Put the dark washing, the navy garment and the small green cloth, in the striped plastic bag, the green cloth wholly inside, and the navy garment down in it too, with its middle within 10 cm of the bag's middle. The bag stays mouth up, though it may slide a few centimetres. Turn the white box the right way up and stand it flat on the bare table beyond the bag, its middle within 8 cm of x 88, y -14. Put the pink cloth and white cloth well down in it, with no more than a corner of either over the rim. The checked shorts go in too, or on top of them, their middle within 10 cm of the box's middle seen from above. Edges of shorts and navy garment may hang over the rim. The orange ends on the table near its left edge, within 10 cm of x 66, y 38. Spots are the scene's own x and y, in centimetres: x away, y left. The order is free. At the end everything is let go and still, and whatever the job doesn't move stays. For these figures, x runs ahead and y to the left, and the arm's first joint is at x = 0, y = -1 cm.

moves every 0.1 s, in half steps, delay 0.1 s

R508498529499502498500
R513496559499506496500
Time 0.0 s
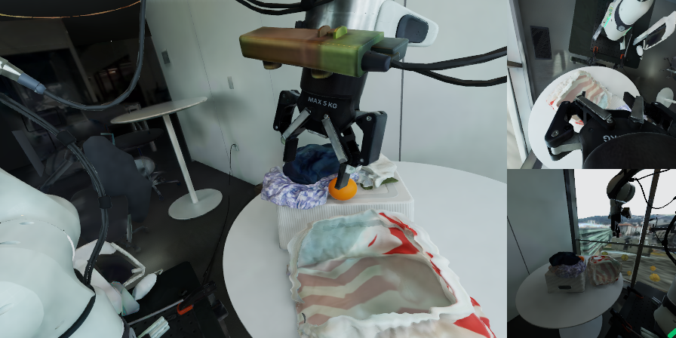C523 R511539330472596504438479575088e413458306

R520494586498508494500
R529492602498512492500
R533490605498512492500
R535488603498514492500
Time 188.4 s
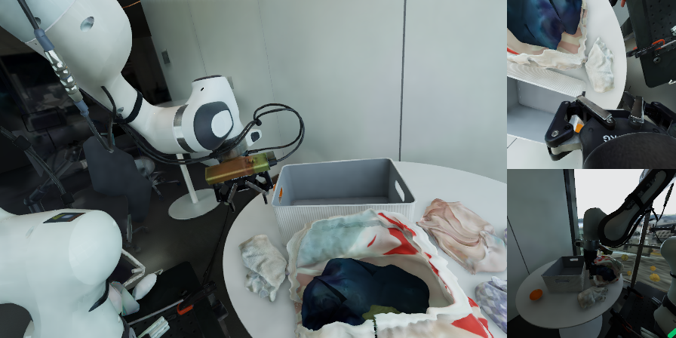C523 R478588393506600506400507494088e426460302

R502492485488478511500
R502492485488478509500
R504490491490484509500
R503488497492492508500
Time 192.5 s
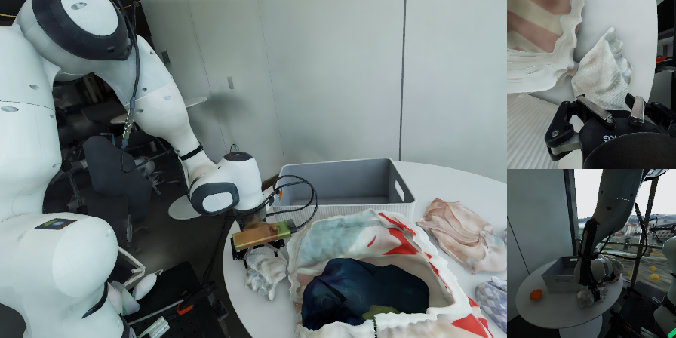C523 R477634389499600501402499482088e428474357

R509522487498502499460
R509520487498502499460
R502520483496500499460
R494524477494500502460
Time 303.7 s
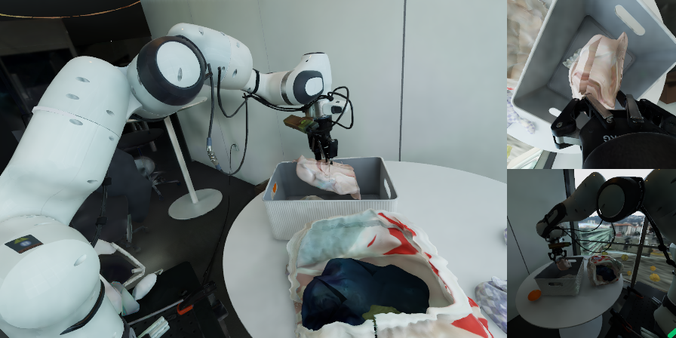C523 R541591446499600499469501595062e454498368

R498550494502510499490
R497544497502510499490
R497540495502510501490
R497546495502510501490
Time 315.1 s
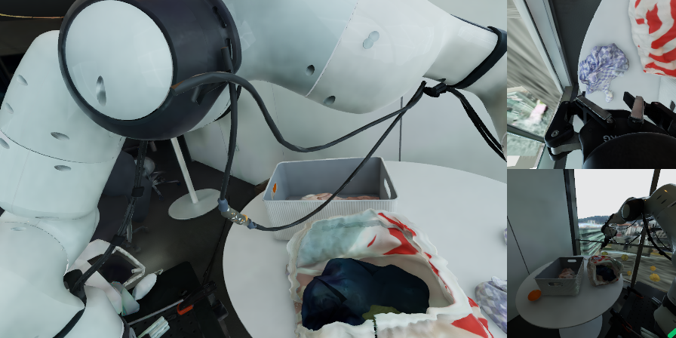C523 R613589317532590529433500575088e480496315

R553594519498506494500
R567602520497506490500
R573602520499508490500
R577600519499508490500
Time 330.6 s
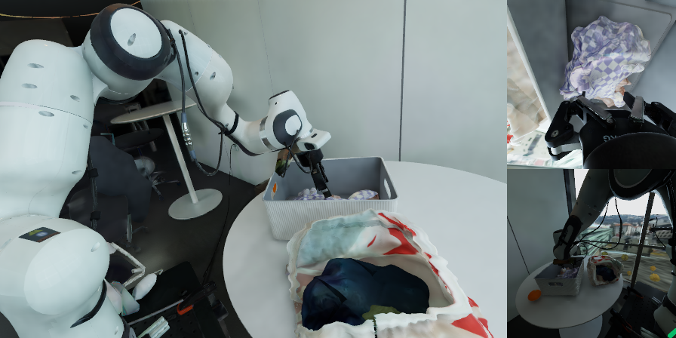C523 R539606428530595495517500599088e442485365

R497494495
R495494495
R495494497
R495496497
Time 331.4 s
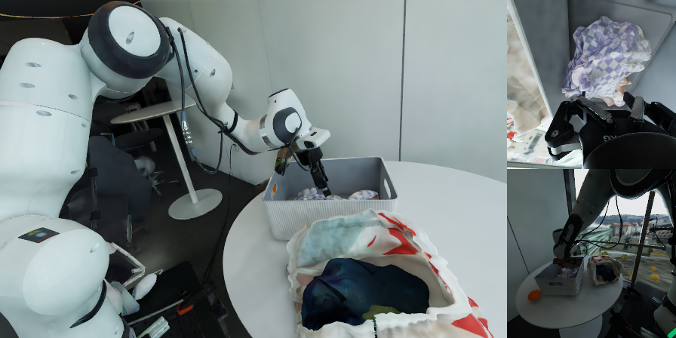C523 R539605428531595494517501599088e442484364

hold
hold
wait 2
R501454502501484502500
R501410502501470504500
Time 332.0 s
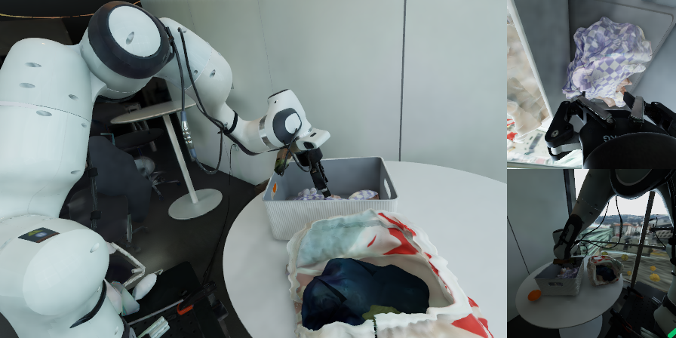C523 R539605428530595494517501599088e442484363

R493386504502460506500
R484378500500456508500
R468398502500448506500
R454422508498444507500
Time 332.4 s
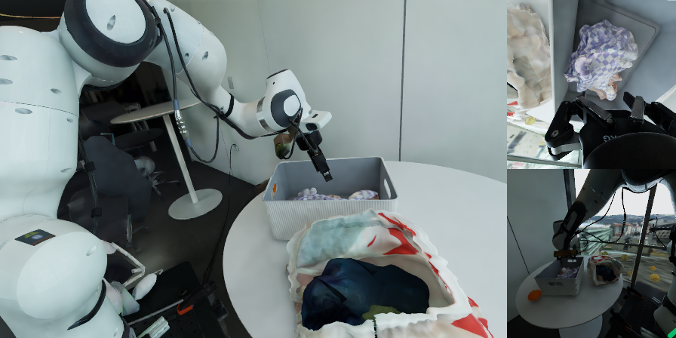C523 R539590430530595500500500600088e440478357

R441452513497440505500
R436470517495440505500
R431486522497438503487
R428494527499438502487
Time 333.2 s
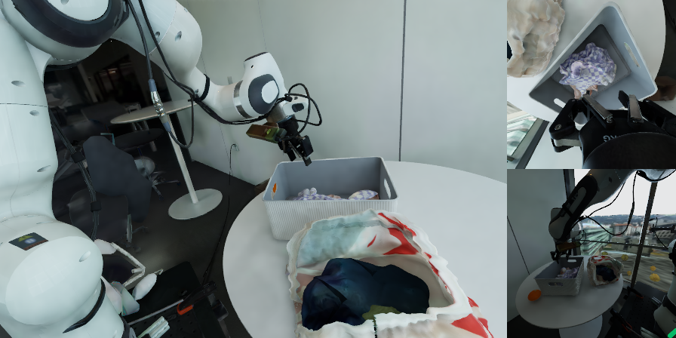C523 R520579437523597511445503583070e435469346

R432504534505440503491
R432504534505440503495
R434504534505442503490
R440504532505448503494
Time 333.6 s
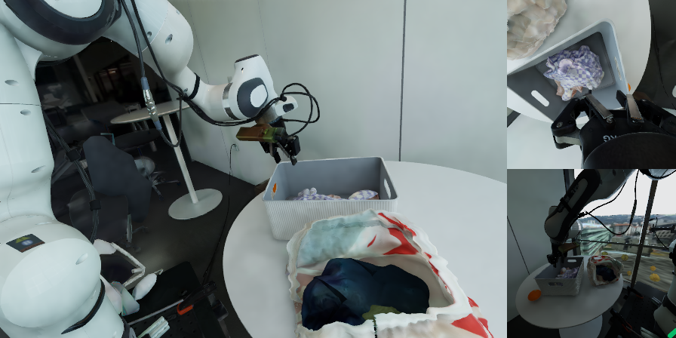C523 R508580442518597517423503563061e433468344

R455504526505458503500
R464504522504464501496
R472504518504470501500
R477504516505474503500
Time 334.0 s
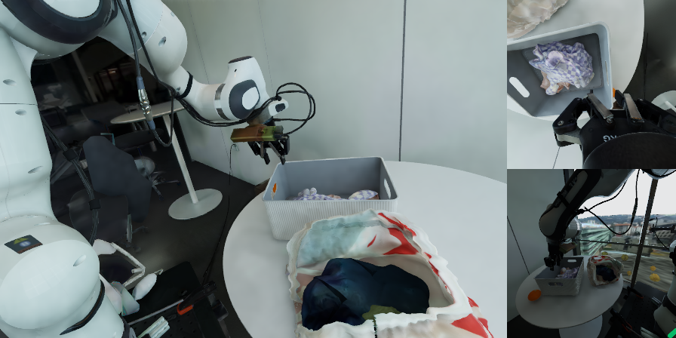C523 R500580446513597520411502545053e432467343

R481504513505478503500
R485504512505482503500
R485504512505482503500
R488504509505488503500
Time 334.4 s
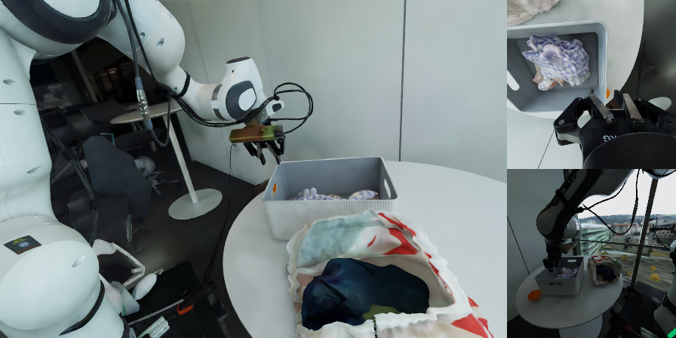C523 R497580447511597522407502536051e432467343

R488504509505488503500
R488504509503486503500
R492504508503488503500
R495504505503492503500
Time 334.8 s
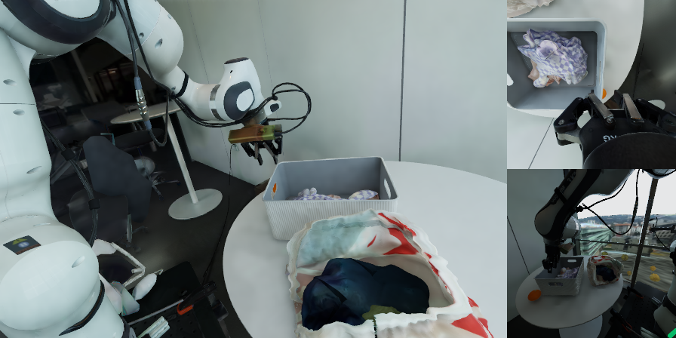C523 R495580448510597522405503530051e431467343

R499504504503496503500
R501504504503498505500
R502504501503498505500
R502504501503498505500
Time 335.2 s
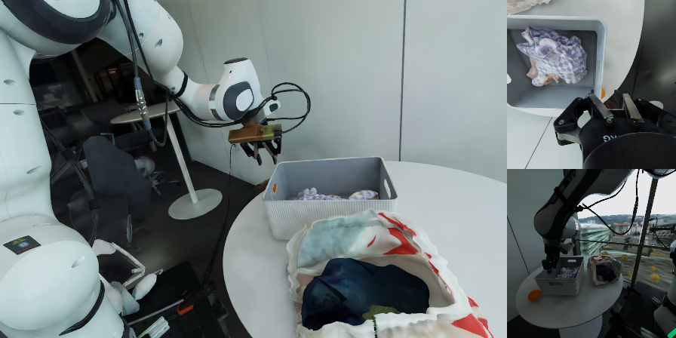C523 R494580449509597523404502529051e431467343

R502504501
R501504502
R501504504
R501504502
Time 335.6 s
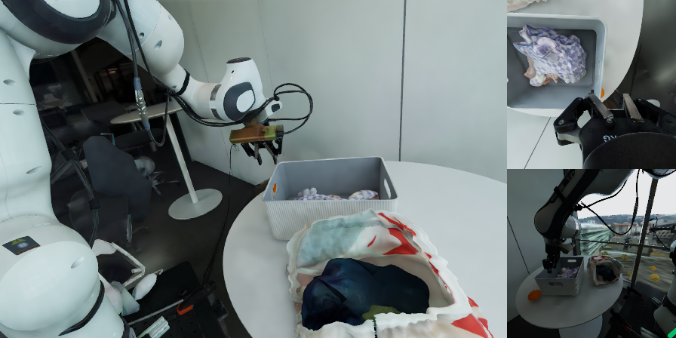C523 R494580449507597524404500528051e432467343

R501504502
R501504502
R501504502
R501502504
R501502504
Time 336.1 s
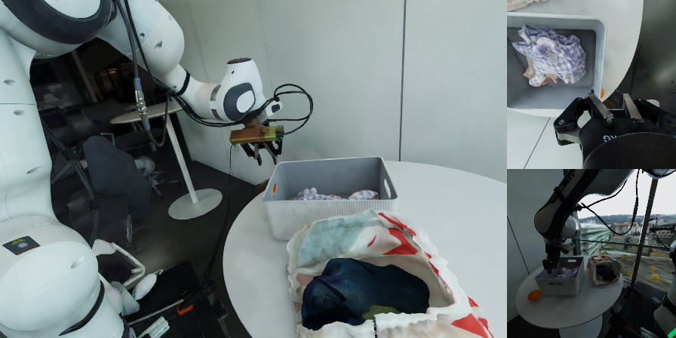C523 R494580448507597524404500528051e432467343

hold
R503498503
R503498503
R503498503
R503498503
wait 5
R500530500
R502560499
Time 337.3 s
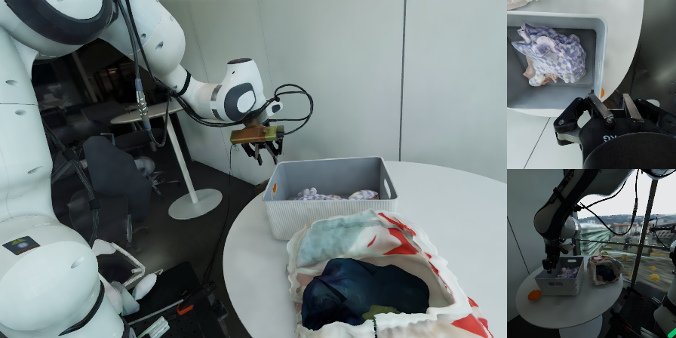C523 R494580449507597524404500528051e432468344

R504582501
R505572503
R504566501
R502554501
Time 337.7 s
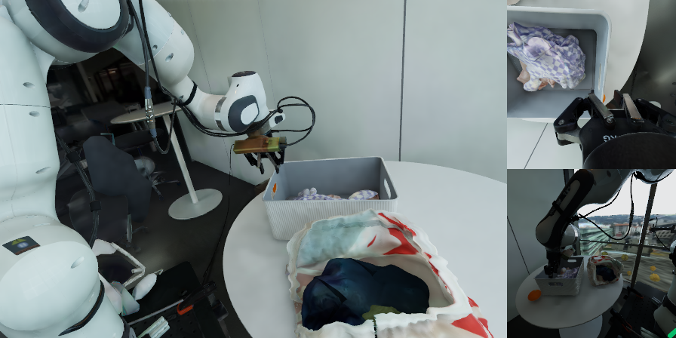C523 R495590449506597522404499528051e435470348

R502534501
R500530500
R500528500
R500528500
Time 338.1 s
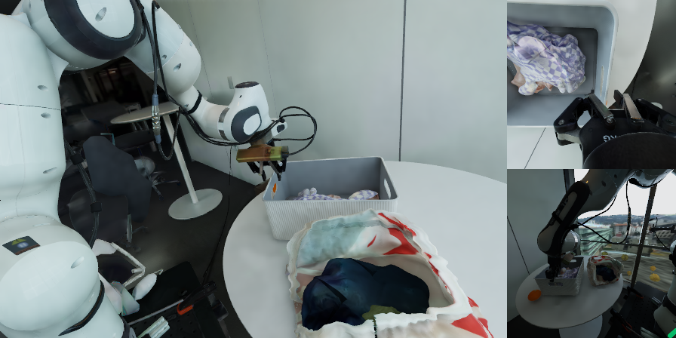C523 R495596449506597522404500528051e437473351

R498526499
R498518499
R498516499
R498514499
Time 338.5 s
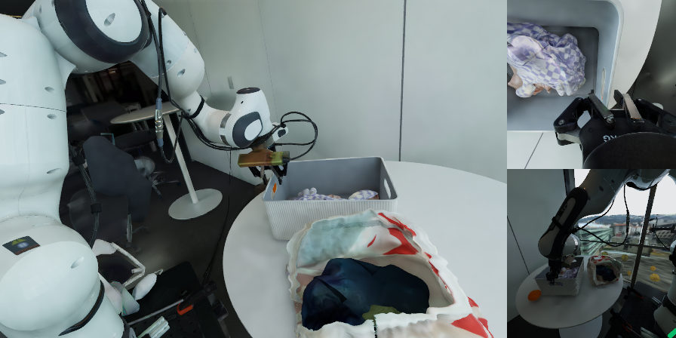C523 R495600449506597522404500528051e438474353

R496516499
R496518499
R496514499
R496510499505500497460
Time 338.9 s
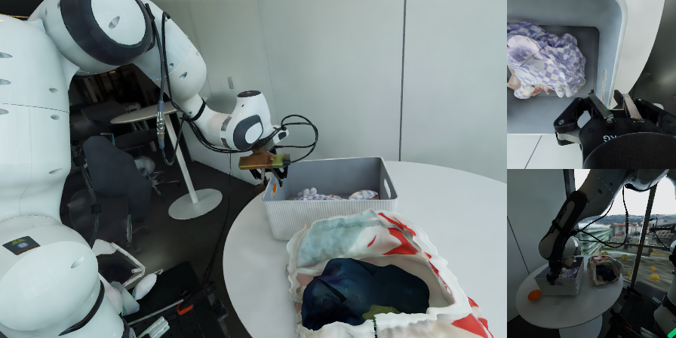C523 R496602449506597522404500528051e438475354

R496504499505500497460
R496500499503500497460
R493500498503500497461
R493498498504500499471
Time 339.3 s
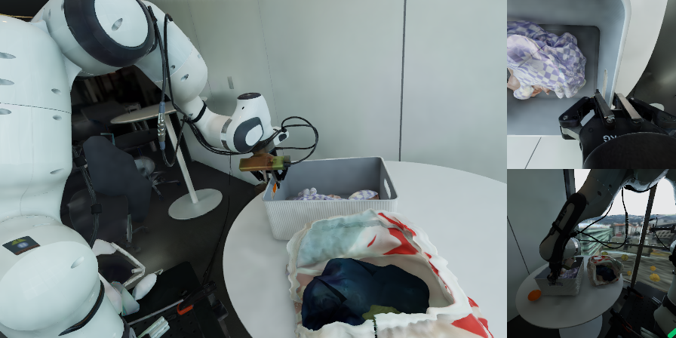C523 R496603449507597523404500529024e439475354

R493498498504500499481
R498498494502500499491
R498498492502500499490
R498498492500500500490
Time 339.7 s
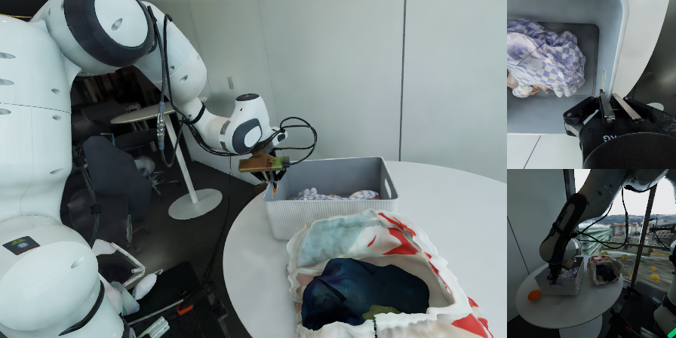C523 R495604450508597524404501528010e439475354

R498498492
R498498492
R498498494
R499498496
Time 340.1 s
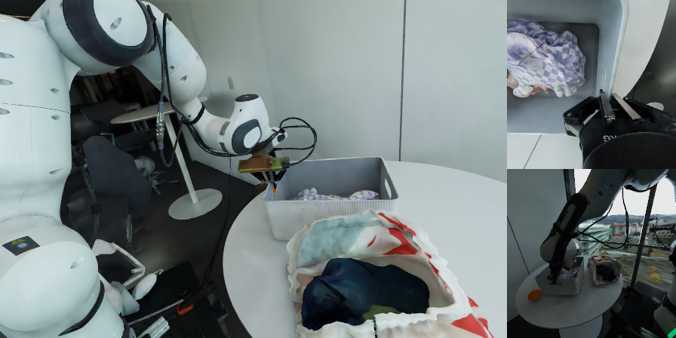C523 R495604449508597524404501528010e439475354

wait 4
R499490498
R499482498
R529478501499504502490
R558474501500506500490
R586470506500508500490
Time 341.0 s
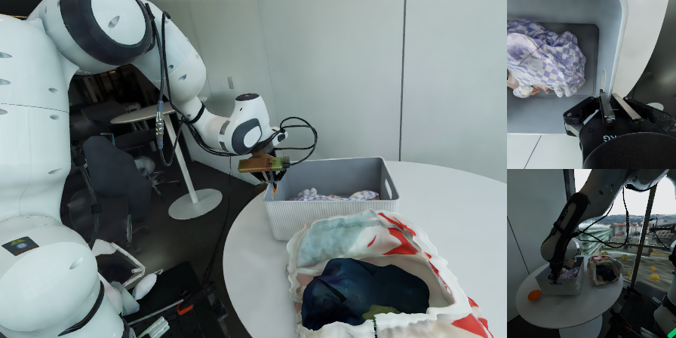C523 R496603448508597524404500528010e439475353

R606474510500510500490
R615480514502510499490
R618488517501508498491
R619496519501508498491
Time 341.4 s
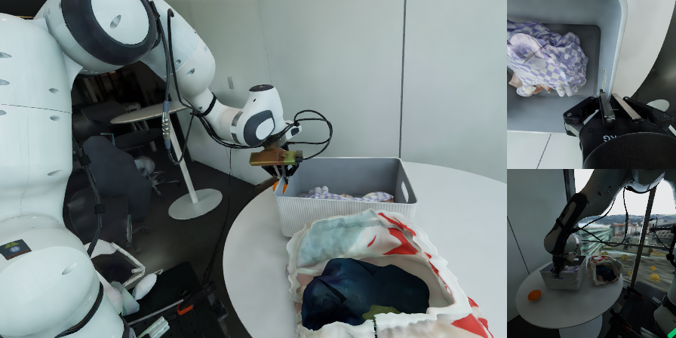C523 R508599446508597523406500534010e442475352

R619500519501508498491
R619500519501510498491
R620502516501510498491
R619502513501510498491
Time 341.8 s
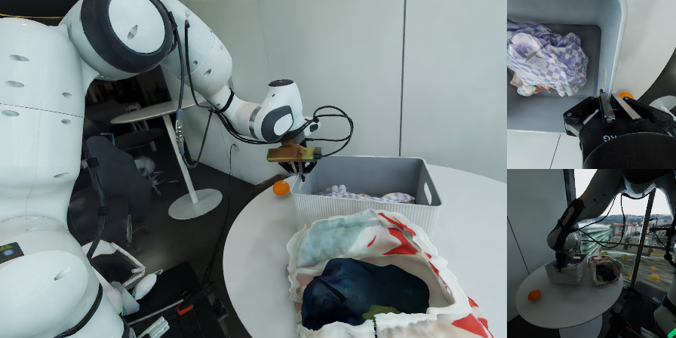C523 R523599444509597522408499540010e448479353

R618502511501512498491
R619502506501512496491
R619504504501512496491
R618504502501512496491
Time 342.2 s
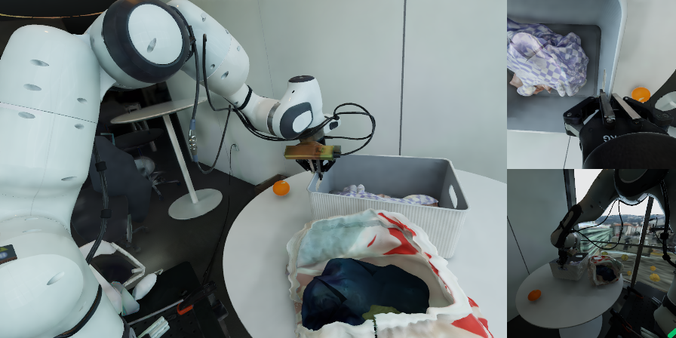C523 R537599441511597522411499546010e453484354

R617504498501512498491
R617504497501512498491
R616504495501512498491
R616504493501512496491
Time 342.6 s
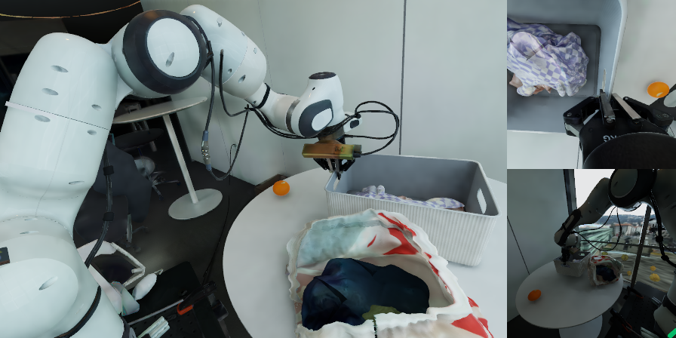C523 R551599437512597521415499552010e459489355

R615504491499512496491
R613504489499512496491
R612504487501514496491
R611506483501514496491
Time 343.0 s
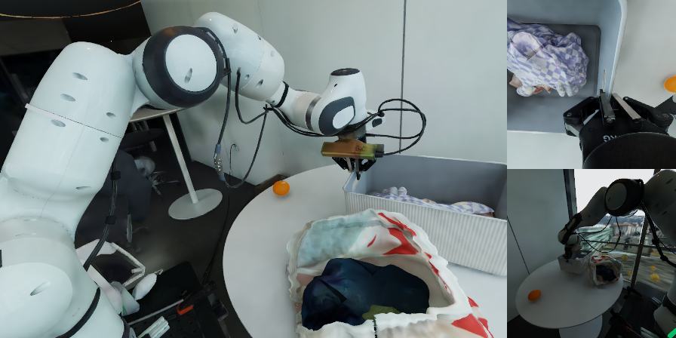C523 R565599432513597520418499557010e465495355

R611506482501516496491
R605510481499514496491
R595512486499514496491
R583514493499512496491
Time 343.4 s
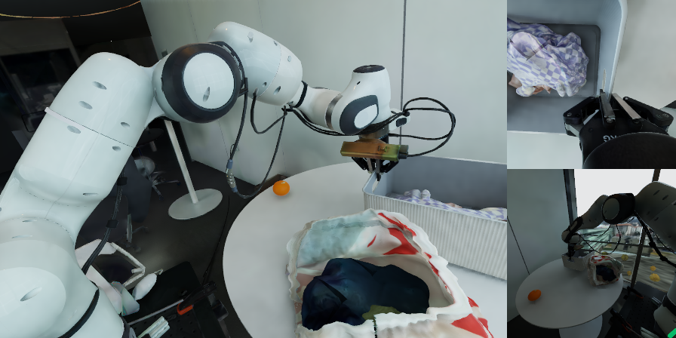C523 R578599425515597519422499563010e471502353

R570514500501510496491
R559512505501508496491
R550510508499508496491
R542508510499506496491
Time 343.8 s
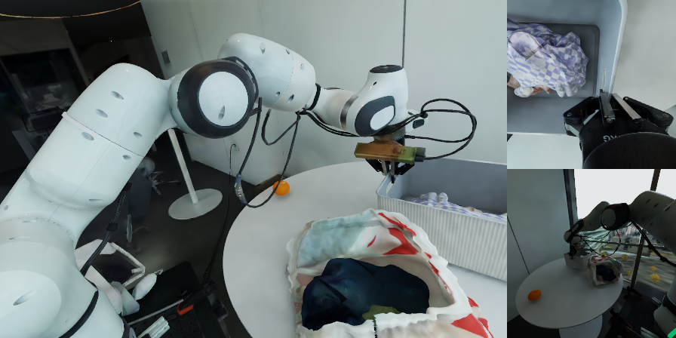C523 R586601421516597519425499566010e475508353

R536508511499506496490
R534510510499506496491
R533510508499506496491
R533510506499506496491
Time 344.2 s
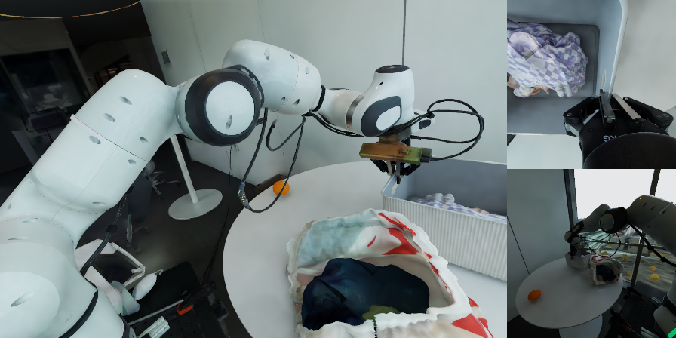C523 R589601420516597519426499567010e476511352

R531510507499506496491
R525508510499504496540
R520506513499504496540
R517506516499504496540
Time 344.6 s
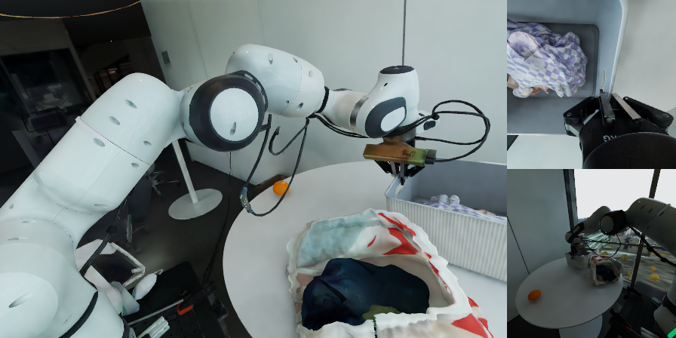C523 R592602419516597519427499568014e477513352

R513508517499502498531
R508512516498502499521
R508512516498500499512
R508508514
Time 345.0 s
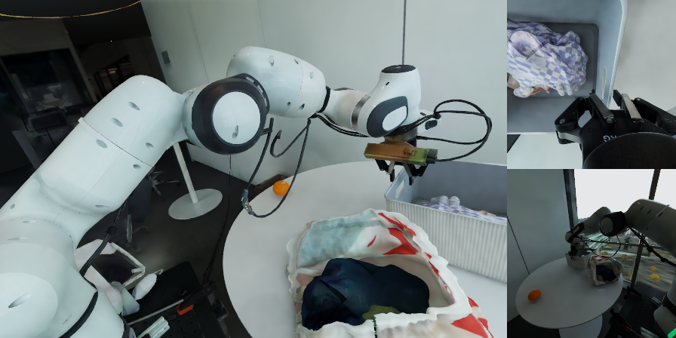C523 R593602419516597518428499569049e478515352

R507500513
R504496507
R502492501
R499494498
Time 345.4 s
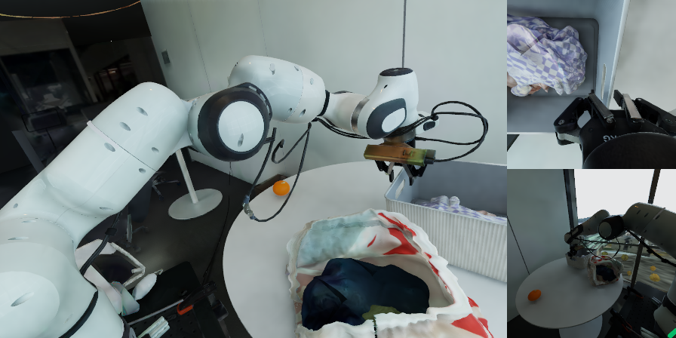C523 R594603421517597518427500569050e478518354

R499496496
R497500497
R497500497
R497500497
R497500497
R497500497
R497500497
R497500497
R497500497
R497500497
hold
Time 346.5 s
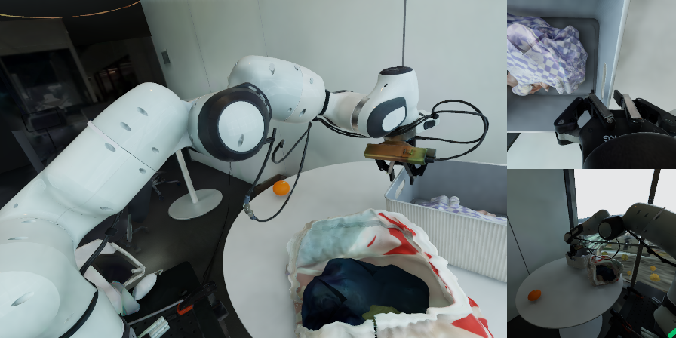C523 R594603421518597518427501569050e478518354

hold
R498496499
R498496501
R498496501
hold
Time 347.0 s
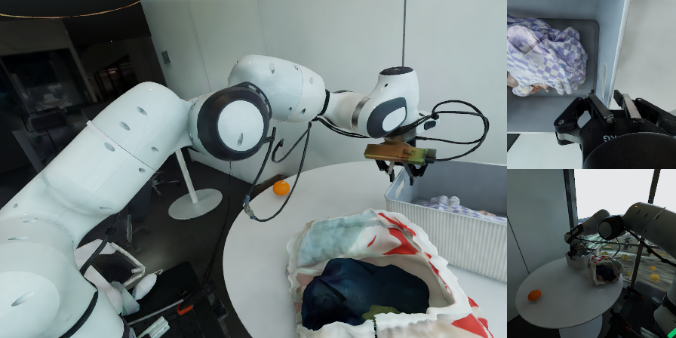C523 R594603421517597517428501569050e478518353

hold
hold
hold
R501502504
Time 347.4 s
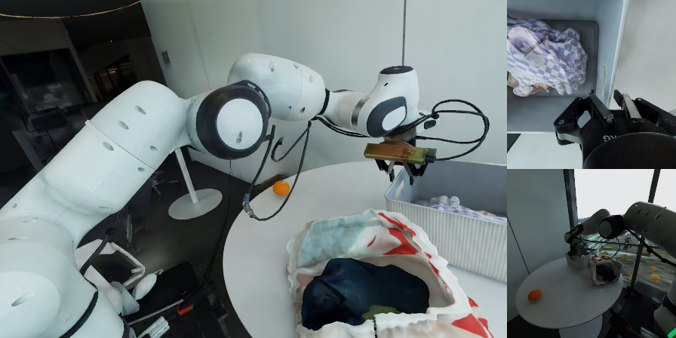C523 R593603421517597517428500569050e478517353

R501500504
hold
hold
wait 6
R502456499
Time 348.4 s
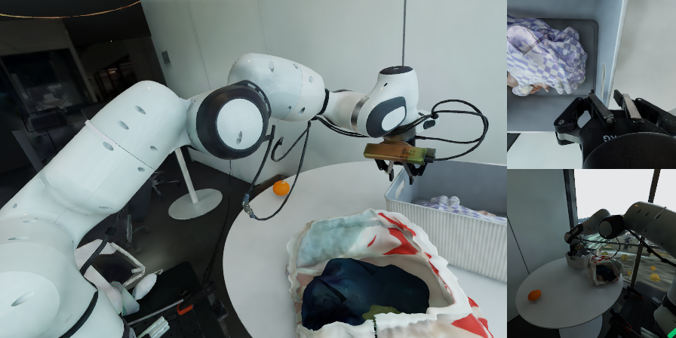C523 R593603421517597518427500569050e478517353

R500412500
R486374504
R468354504
R434364509493500506513
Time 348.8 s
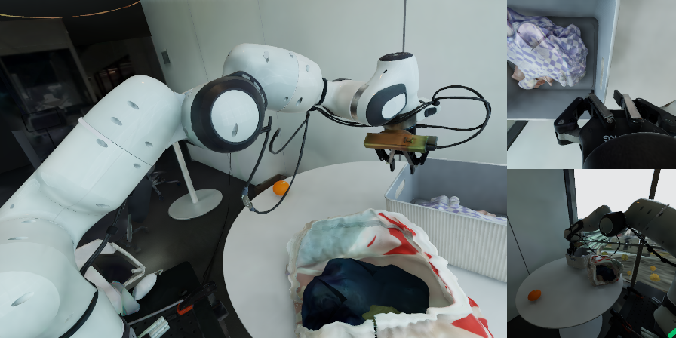C523 R594591422519596520427501569050e477512353

R405382514490502509513
R381404519487504512522
R370414515484504510512
R368418509484504510524
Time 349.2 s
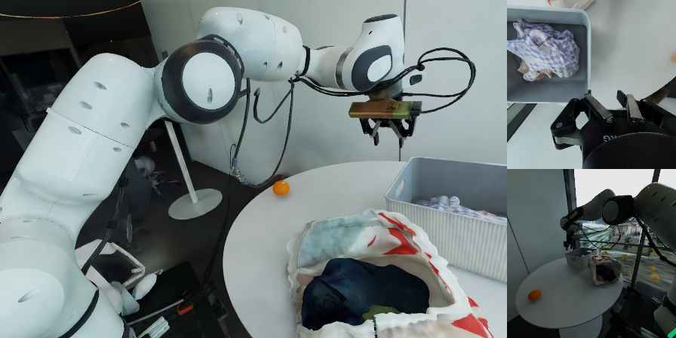C523 R584572428517597520426499568067e470500352

R371416503484504510517
R393432493486506508514
R418448486487506505506
R451474478489506505500
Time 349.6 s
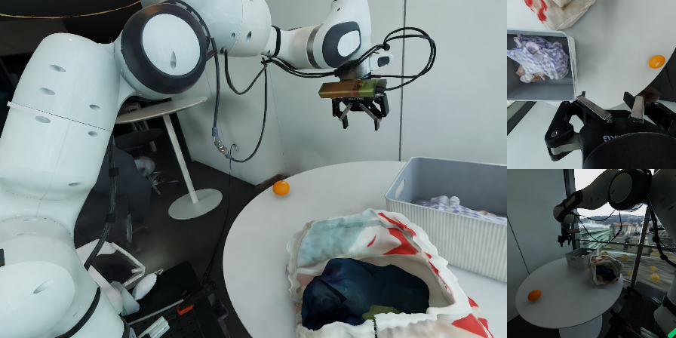C523 R567559433513598517426499567088e461488352

R475494474490506503500
R491504473490506503500
R496506478492506500500
R497504482492506500500
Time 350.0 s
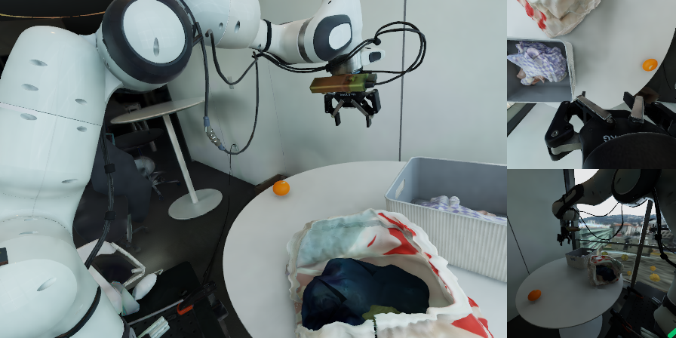C523 R562557432512598515426498567088e457484351

R498500486492506500500
R497498488494504500500
R498496492
R499496496
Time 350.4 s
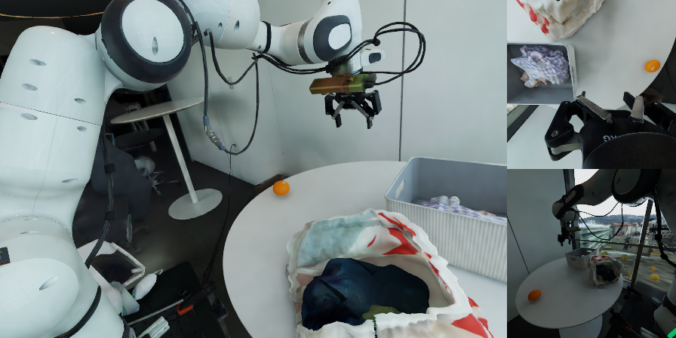C523 R562558430512598513427500569088e457484351

hold
hold
hold
hold
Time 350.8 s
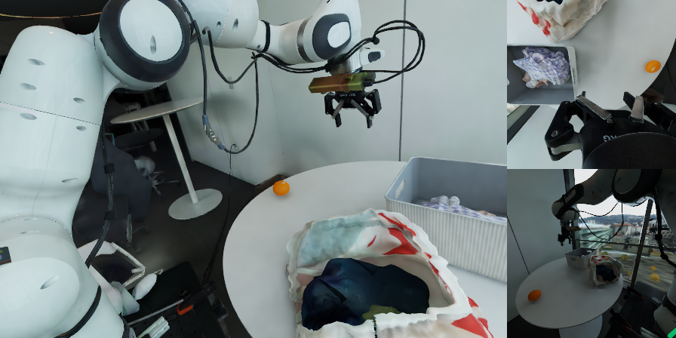C523 R562557430512599512428501569088e457484351

hold
hold
hold
hold
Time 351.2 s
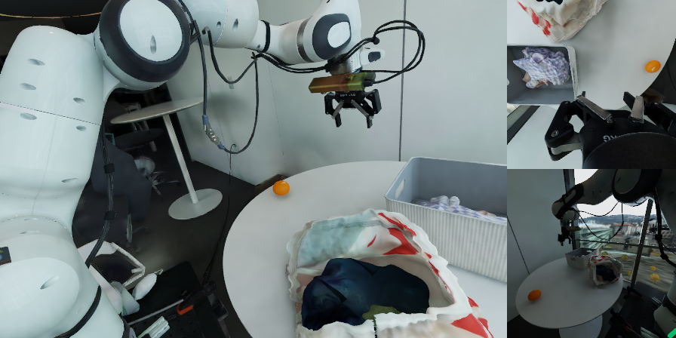C523 R562557430512599512428501569088e457484351

hold
hold
hold
hold
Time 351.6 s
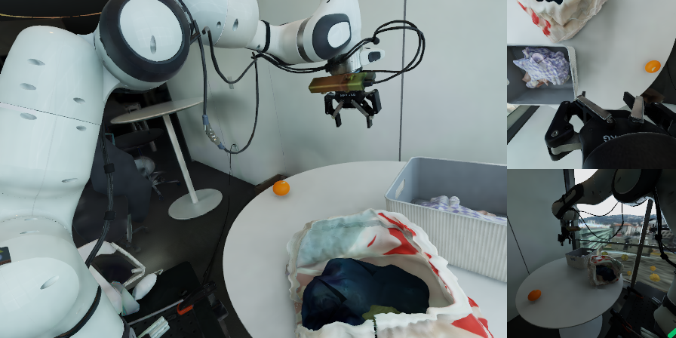C523 R562557430512599512428501569088e457484351

hold
hold
hold
hold
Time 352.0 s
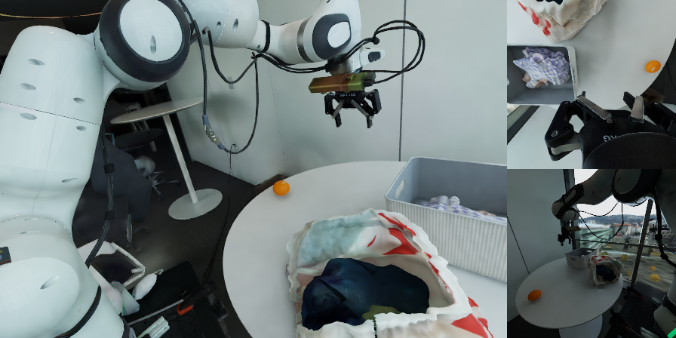C523 R562557430512599512428501569088e457484351

done
